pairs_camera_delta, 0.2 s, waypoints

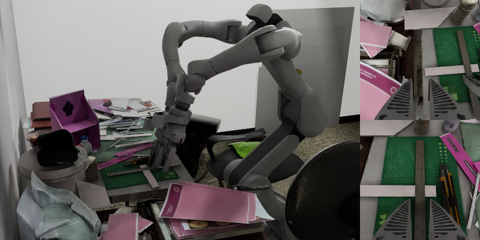R -117 192 1839, -32 92 21, -33 -32 89, 44. L -61 176 1645, -28 93 26, -26 -33 91, 38. Camera 836, 0 -94 -34

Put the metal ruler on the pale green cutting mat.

R: position x=-1 y=+5 z=+1 rotation rx=+0.4 ry=+0.0 rz=+0.1 grip=-8 | L: grip=+1
